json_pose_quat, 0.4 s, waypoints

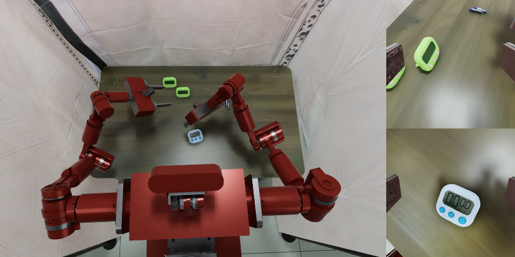R 371 -28 114, 0 37 -93, 56 -77 -31, 88. L 468 97 174, 28 -74 -61, -93 -36 1, 82. Camera -16 -18 1202, 30 0 -95, -4 -100 -1
{"right": {"position": [0.371, -0.028, 0.114], "rotation": [0.181, -0.939, -0.288, -0.056], "gripper": 0.088}, "left": {"position": [0.468, 0.097, 0.174], "rotation": [0.252, 0.743, -0.506, 0.359], "gripper": 0.082}}

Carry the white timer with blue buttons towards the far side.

{"right": {"position": [0.363, -0.024, 0.104], "rotation": [0.129, -0.960, -0.245, -0.035]}, "left": {"position": [0.476, 0.098, 0.183], "rotation": [0.316, 0.699, -0.500, 0.401]}}
